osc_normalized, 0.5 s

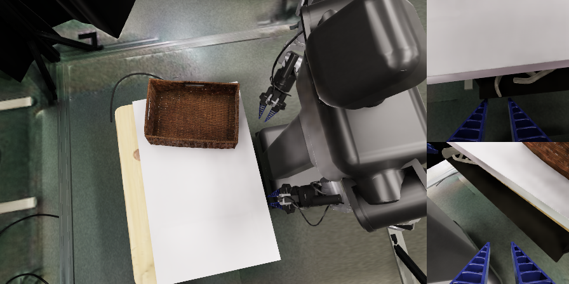R 56 -187 -17, 49 63 -61, 76 -65 -5, 29. L 103 177 -52, 78 -6 -62, -8 -100 0, 28. Camera 356 169 1186, -4 -23 -97, -98 18 0

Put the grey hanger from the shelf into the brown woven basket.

[0.000, 0.000, 0.000, 0.000, 0.000, 0.000, 0.45, 0.097, -0.009, -0.082, 0.012, -0.012, 0.014, 0.46]
